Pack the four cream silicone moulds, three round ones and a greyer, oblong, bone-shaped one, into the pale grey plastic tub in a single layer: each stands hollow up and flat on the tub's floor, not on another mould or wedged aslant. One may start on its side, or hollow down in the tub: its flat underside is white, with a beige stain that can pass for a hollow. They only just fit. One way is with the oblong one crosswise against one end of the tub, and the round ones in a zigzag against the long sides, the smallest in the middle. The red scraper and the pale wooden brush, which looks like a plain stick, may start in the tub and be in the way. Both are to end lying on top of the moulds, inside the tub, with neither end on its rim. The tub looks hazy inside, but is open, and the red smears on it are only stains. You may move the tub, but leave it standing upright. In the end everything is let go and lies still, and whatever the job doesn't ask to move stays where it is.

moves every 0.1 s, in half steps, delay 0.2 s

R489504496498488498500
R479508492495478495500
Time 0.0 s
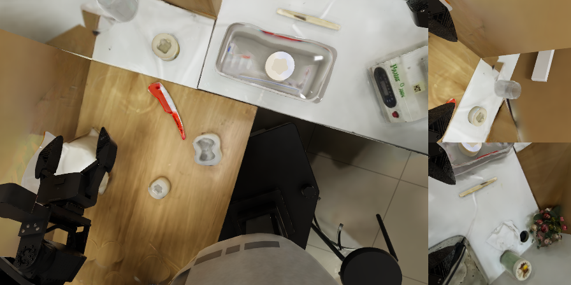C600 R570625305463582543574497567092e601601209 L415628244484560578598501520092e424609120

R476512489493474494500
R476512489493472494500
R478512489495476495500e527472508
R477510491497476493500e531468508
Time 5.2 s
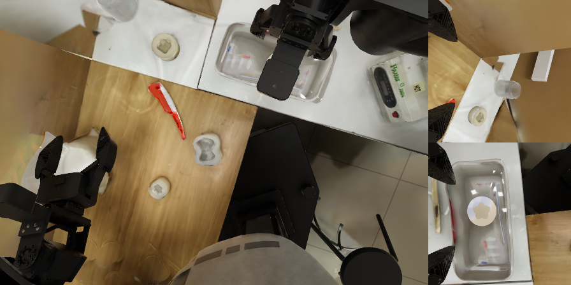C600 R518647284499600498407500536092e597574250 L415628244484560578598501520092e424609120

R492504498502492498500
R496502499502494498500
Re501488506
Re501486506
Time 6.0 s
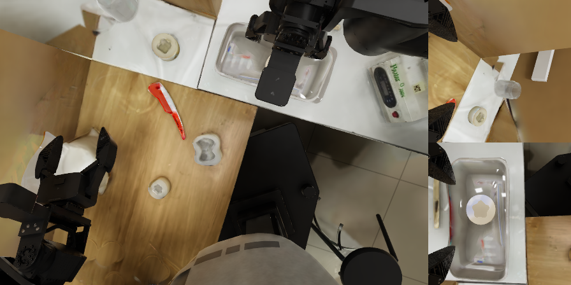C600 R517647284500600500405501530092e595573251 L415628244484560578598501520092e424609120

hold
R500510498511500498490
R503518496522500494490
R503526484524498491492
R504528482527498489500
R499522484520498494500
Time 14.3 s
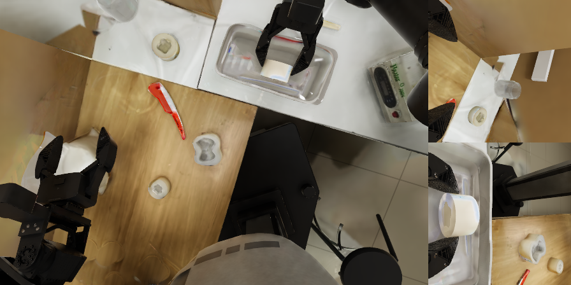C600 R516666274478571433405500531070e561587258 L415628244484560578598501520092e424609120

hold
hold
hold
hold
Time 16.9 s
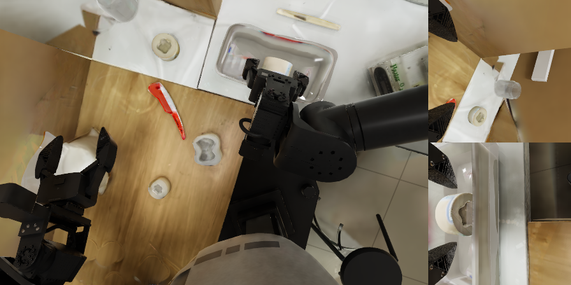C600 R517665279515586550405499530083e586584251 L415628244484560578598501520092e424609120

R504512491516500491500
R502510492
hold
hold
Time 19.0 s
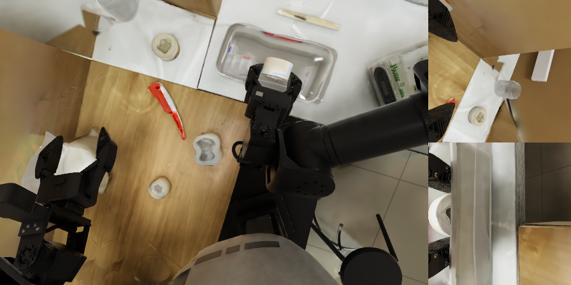C600 R517667278520574564405500530065e580591249 L415628244484560578598501520092e424609120

R488430508473502511490
R480426510469502514490
R476428507468502516490
R476430507470504516490
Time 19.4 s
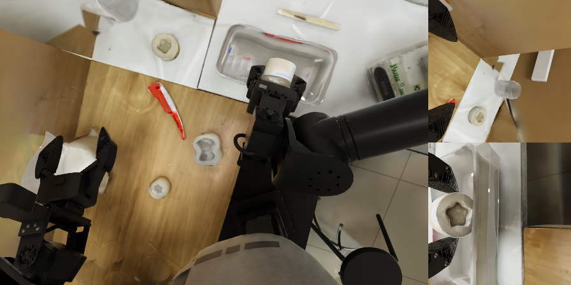C600 R517660275518586548405503530065e585584252 L415628244484560578598501520092e424609120

R469442504470506516490
R461450500470508516490
R464466499477508514490e492470519
R469478504486506509490e488476518
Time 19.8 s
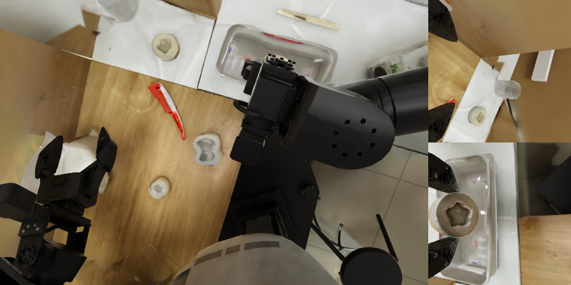C600 R512650272510597523406502533065e589575255 L415628244484560578598501520092e424609120

R473486501486506507490
R470488496484506509490
R481490502493504507490
R480494500495502505490
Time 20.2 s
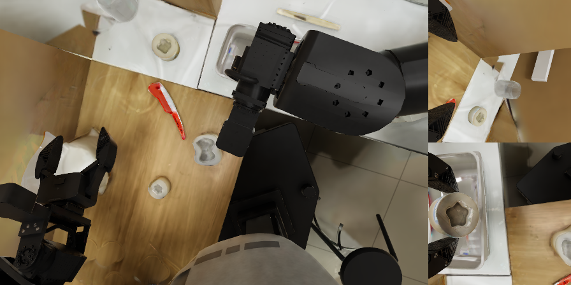C600 R507647270505600508407501538065e587571257 L415628244484560578598501520092e424609120

R475498491491504506490e487490512
R469496492488506508490e485488511
R472494496489506506490
R472494496488504508490
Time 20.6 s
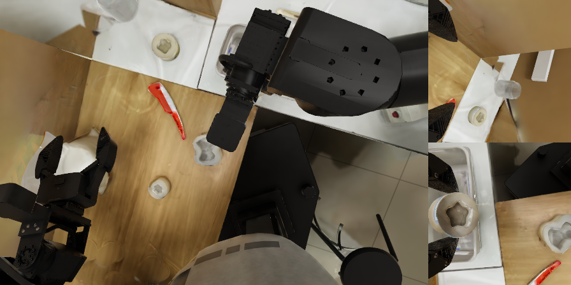C600 R502646267501600500408501540065e586571258 L415628244484560578598501520092e424609120

R472494496490504508490
R473496492488506508490
R469498490488506508490
R471498492488506508490
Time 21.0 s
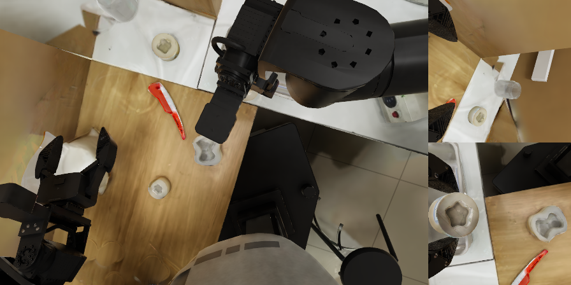C600 R497646265496599490410501543065e583571259 L415628244484560578598501520092e424609120

R473496492488506508490
R473496494488506508490
R471498492488506510490
R471498490488506510490
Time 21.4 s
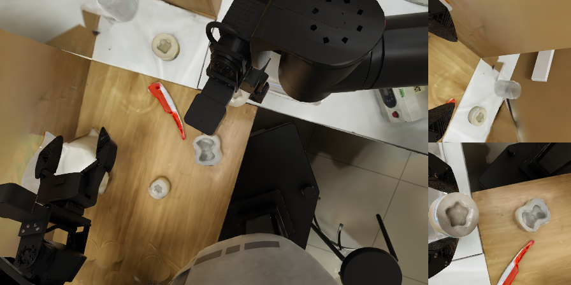C600 R492646262491598481412501547065e581573259 L415628244484560578598501520092e424609120

R471498490488506508490
R471496492490504508490
R473500492488504510490
R473504492488506510490
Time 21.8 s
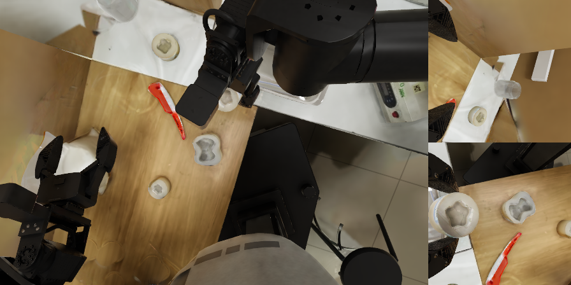C600 R487646259485595472414501550065e580576259 L415628244484560578598501520092e424609120

R473506492488508510490
R471504490488506510490
R476502495490506508490
R478508496490506508490
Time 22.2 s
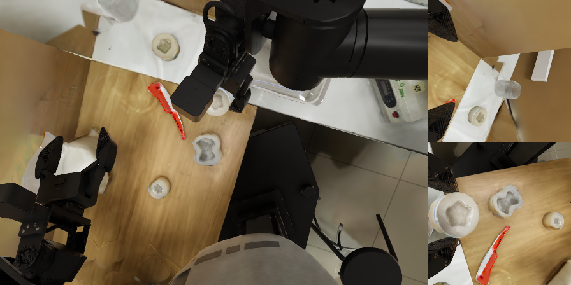C600 R482648256478591464416501553065e578579258 L415628244484560578598501520092e424609120

R479512494490506510490
R479516494488506510490
R477516493488506508490
R476516495488506508490
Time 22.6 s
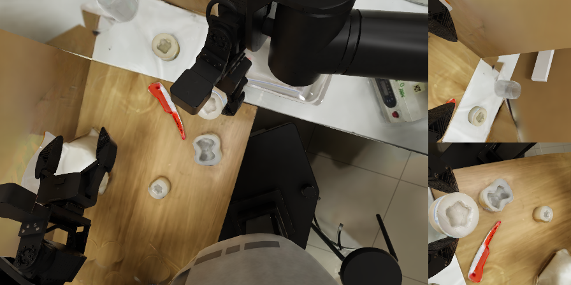C600 R477650254471586458418500557065e577582257 L415628244484560578598501520092e424609120

R481518494490506510490
R486522499492506509490
R488524498493506507490
R484522499492506509490
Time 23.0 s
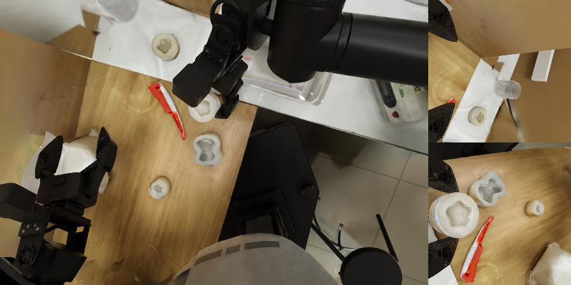C600 R474654252465580452420500560065e576586255 L415628244484560578598501520092e424609120

R486522499492506509490
R488522500493506507490
R488518500493504505490
R490516500495504505490
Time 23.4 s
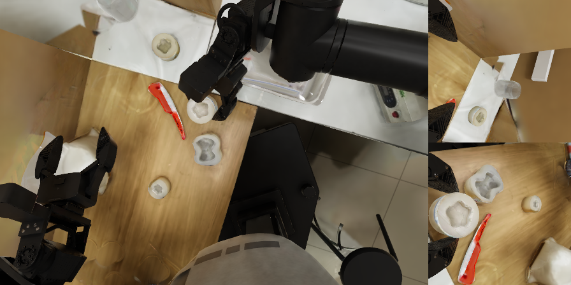C600 R471659251459575449422500563065e575589252 L415628244484560578598501520092e424609120

R491514502497504505490
R493514503
R493510503497502504490
R493510503
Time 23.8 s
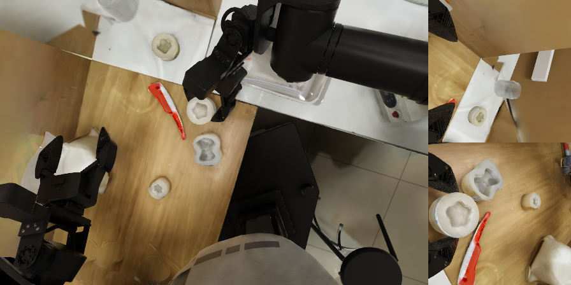C600 R470663250456572447423501564065e574591251 L415628244484560578598501520092e424609120

R495510505497502504490
R493508503
R495508503497504504490
R493506503
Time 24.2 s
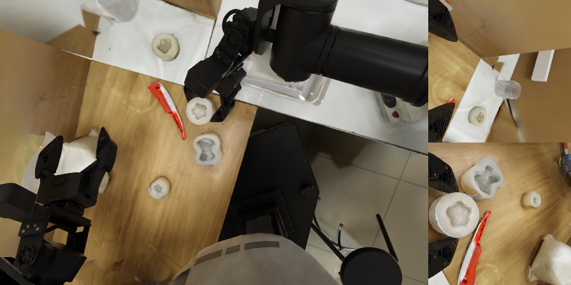C600 R469666250455570445424501565065e573593250 L415628244484560578598501520092e424609120

R495502505
R495500505
R497504505
R497506505
